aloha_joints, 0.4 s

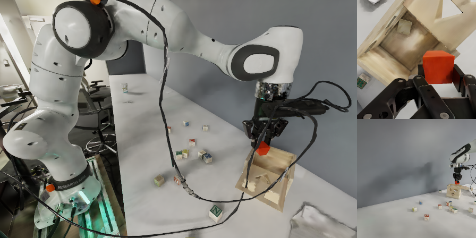R joints -24 27 -14 -86 4 114 -95, 563 -411 200, 0 -3 -100, -84 54 -1, 41. Camera 99 -579 513, 52 73 -45, 80 -59 -4
[-0.418, 0.466, -0.249, -1.499, 0.077, 1.988, -1.652, 0.47]

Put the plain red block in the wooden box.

[-0.465, 0.608, -0.228, -1.276, 0.119, 1.890, -1.705, 0.01]
